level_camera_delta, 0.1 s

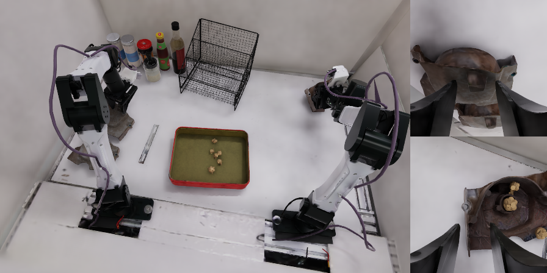R 474 737 626, -15 42 89, 97 -10 21, 40. L -331 758 575, 4 100 6, 89 -1 -46, 50. Camera 826, 1 86 50, 100 -2 0

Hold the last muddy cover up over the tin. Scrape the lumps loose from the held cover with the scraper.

R500500500500500500499 L500493499501500499501
